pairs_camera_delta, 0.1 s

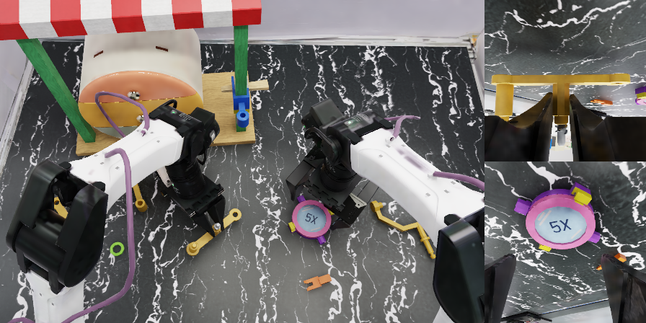R 147 90 831, 2 42 91, 77 57 -28, 89. L -58 125 832, 17 69 70, 74 -56 37, 16. Camera 853, 0 -44 -90

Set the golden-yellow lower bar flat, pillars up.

R: position x=+0 y=+0 z=+0 rotation rx=-0.1 ry=+0.0 rz=-0.1 grip=+1 | L: position x=+4 y=-2 z=-1 rotation rx=-3.2 ry=+8.2 rz=-6.2 grip=-16
